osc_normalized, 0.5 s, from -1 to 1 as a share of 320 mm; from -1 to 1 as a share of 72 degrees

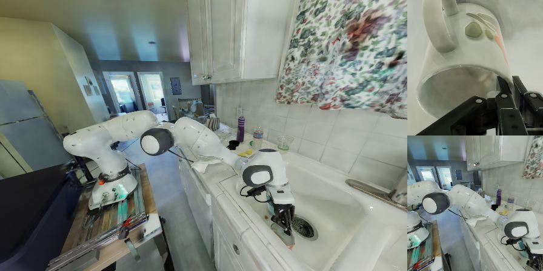R 567 -623 90, -4 -40 -91, 100 -6 -2, 9. Camera 154 -693 656, 47 79 -39, 84 -54 -6

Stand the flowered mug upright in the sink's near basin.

[-0.001, 0.007, 0.023, 0.014, 0.003, 0.004, 0.94]
